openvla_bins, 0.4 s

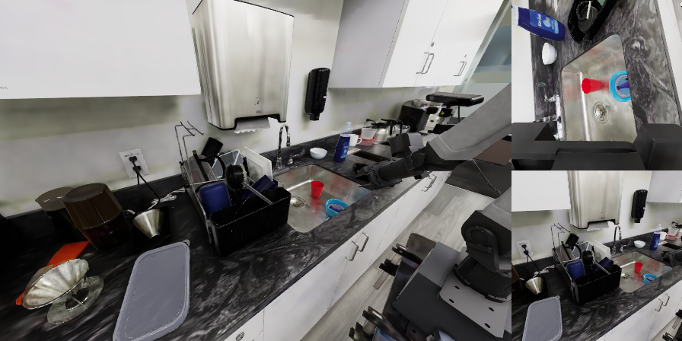R 408 42 629, 5 23 97, 26 94 -24, 38. Camera 620, -1 -88 -47

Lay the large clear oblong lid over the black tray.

91 140 102 130 109 108 117
